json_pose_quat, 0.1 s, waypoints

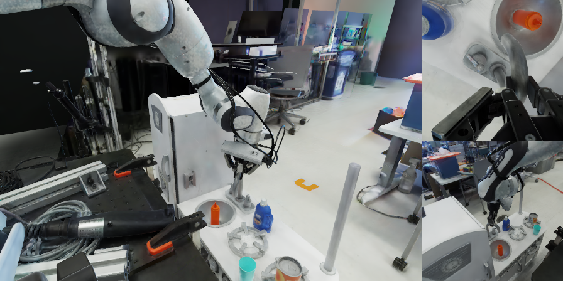R 682 209 158, -3 19 -98, -63 76 17, 20. Camera 222 -418 647, 44 80 -41, 88 -48 0
{"arm": {"position": [0.682, 0.209, 0.158], "rotation": [0.016, -0.337, 0.937, 0.094], "gripper": 0.020}}

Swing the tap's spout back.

{"arm": {"position": [0.692, 0.202, 0.156], "rotation": [0.004, -0.493, 0.864, 0.103], "gripper": 0.000}}
